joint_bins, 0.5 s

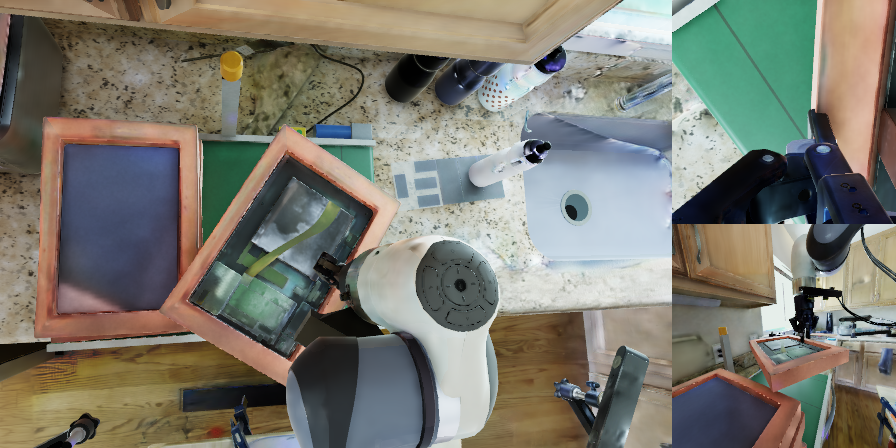R joints 1 -20 2 -132 1 112 35, 443 23 281, -2 0 -100, 55 84 -1, 25. Camera 452 199 934, 13 -25 -96, -4 -97 24

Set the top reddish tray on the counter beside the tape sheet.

112 120 118 114 125 134 137 0
